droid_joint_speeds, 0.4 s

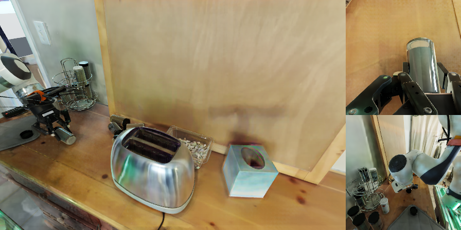R joints 9 -1 18 -149 -36 121 -37, 360 56 38, -2 -59 -81, -100 0 3, 42. Camera 84 -565 526, 75 35 -57, 45 -89 5

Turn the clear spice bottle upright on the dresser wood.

[0.01, -0.40, -0.39, -0.25, 0.73, 0.42, -0.89, 0.97]
